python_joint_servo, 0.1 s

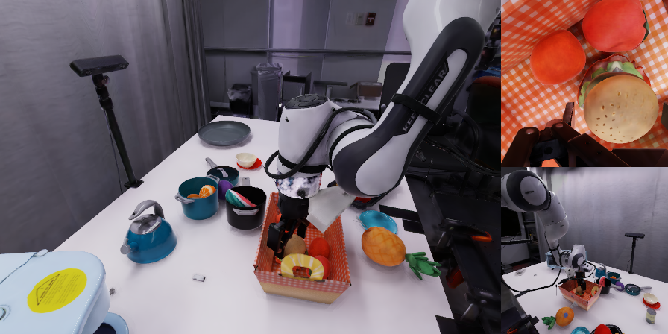R joints -6 36 11 -120 -15 155 42, 568 68 51, 0 0 -100, 42 91 0, 84. Camera 518 512 525, 27 -81 -51, -95 -32 0
arm.servo_j([-0.097, 0.624, 0.191, -2.091, -0.257, 2.706, 0.729])
arm.gripper.move(0.084)

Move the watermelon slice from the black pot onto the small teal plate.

arm.servo_j([-0.133, 0.482, 0.238, -2.144, -0.214, 2.611, 0.699])
